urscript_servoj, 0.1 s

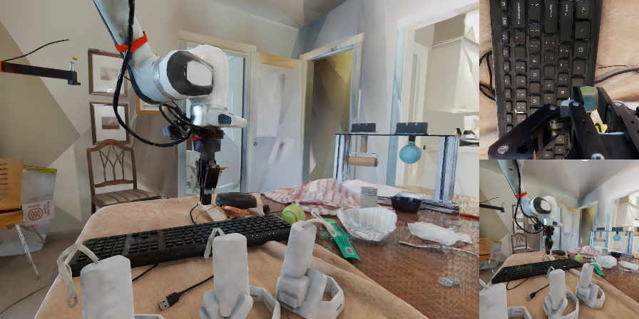R joints 32 15 -19 -129 7 141 27, 521 117 96, -2 -1 -100, 33 94 -1, 20. Camera 186 -389 246, 65 75 -9, 76 -65 2
servoj([0.5572, 0.2674, -0.3376, -2.2489, 0.1184, 2.4630, 0.4731])
rq_move(196)

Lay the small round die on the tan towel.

servoj([0.6020, 0.2519, -0.3161, -2.2674, 0.1121, 2.4894, 0.5166])
rq_move(255)
